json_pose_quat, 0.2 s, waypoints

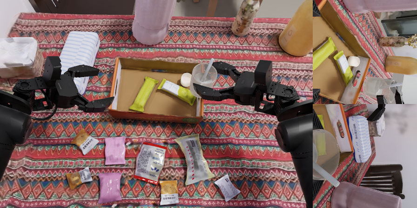R 570 -142 170, 47 81 -35, 86 -51 -1, 74. L 553 138 147, 40 -79 -46, -88 -48 5, 108. Camera 151 5 877, 42 -1 -91, 0 -100 1
{"right": {"position": [0.570, -0.142, 0.170], "rotation": [0.286, -0.715, -0.406, -0.491], "gripper": 0.074}, "left": {"position": [0.553, 0.138, 0.147], "rotation": [0.282, 0.742, -0.426, 0.434], "gripper": 0.108}}

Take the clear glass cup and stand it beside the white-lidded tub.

{"right": {"position": [0.562, -0.108, 0.174], "rotation": [0.309, -0.694, -0.436, -0.483], "gripper": 0.033}, "left": {"position": [0.544, 0.121, 0.147], "rotation": [0.304, 0.718, -0.456, 0.429]}}
